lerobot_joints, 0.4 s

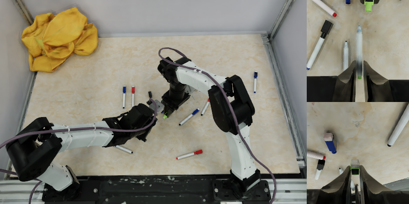R joints 33 122 93 -64 -4 78, 299 -55 48, -9 4 -99, -71 -70 3, 12. L joints -55 88 41 -1 -10 -9, 228 28 52, 52 -43 -74, -66 -75 -2, 8. Camera -162 -22 975, 48 3 -87, 0 -100 -3
{"right_j1.pos": 33.2, "right_j2.pos": 122.0, "right_j3.pos": 93.3, "right_j4.pos": -64.0, "right_j5.pos": -4.0, "right_j6.pos": 78.2, "right_grip.pos": 14, "left_j1.pos": -54.7, "left_j2.pos": 88.5, "left_j3.pos": 41.1, "left_j4.pos": -0.7, "left_j5.pos": -10.4, "left_j6.pos": -8.5, "left_grip.pos": 9}

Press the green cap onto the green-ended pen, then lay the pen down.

{"right_j1.pos": 33.7, "right_j2.pos": 122.0, "right_j3.pos": 93.4, "right_j4.pos": -62.9, "right_j5.pos": -4.2, "right_j6.pos": 79.7, "right_grip.pos": 0, "left_j1.pos": -54.0, "left_j2.pos": 88.7, "left_j3.pos": 40.8, "left_j4.pos": 1.6, "left_j5.pos": -7.9, "left_j6.pos": -7.0, "left_grip.pos": 0}
